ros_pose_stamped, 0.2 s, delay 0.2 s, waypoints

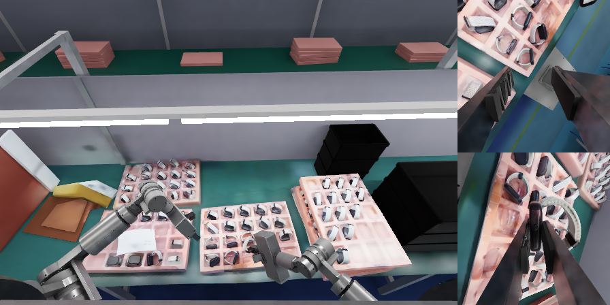R 389 -97 181, 45 41 -79, 74 32 59, 12. L 426 146 245, -14 -42 -90, -72 -58 38, 41. Base. Camera 60 2 1116, 69 0 -73, 0 -100 0
right_pose: {position: {x: 0.3892, y: -0.0972, z: 0.1814}, orientation: {x: 0.495, y: 0.807, z: 0.310, w: 0.090}}
right_gripper: {position: 0.0119}
left_pose: {position: {x: 0.4255, y: 0.1464, z: 0.2447}, orientation: {x: 0.888, y: -0.402, z: 0.023, w: 0.225}}
left_gripper: {position: 0.0410}
base: {forward: 0.0000, left: 0.0000, turn_left: 0.000}

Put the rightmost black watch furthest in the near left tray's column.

right_pose: {position: {x: 0.3754, y: -0.0004, z: 0.1913}, orientation: {x: 0.325, y: 0.822, z: 0.444, w: 0.147}}
right_gripper: {position: 0.0010}
left_pose: {position: {x: 0.4029, y: 0.0836, z: 0.2622}, orientation: {x: 0.914, y: -0.297, z: 0.017, w: 0.274}}
left_gripper: {position: 0.0416}
base: {forward: -0.0002, left: 0.0000, turn_left: 0.000}
